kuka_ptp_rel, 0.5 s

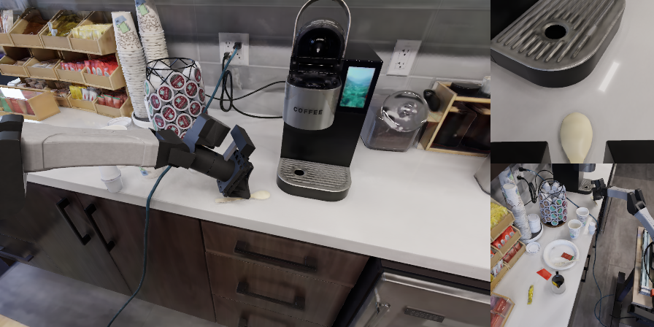R joints -38 158 138 -19 15 12, 512 -441 15, 43 -66 -61, -84 -55 1, 8. Camera 70 -580 453, 77 24 -59, 30 -95 0

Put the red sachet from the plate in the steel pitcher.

PTP_REL {A1 -0.09, A2 -0.17, A3 -0.26, A4 0.28, A5 -0.07, A6 -0.07}
GRIP(4.4)
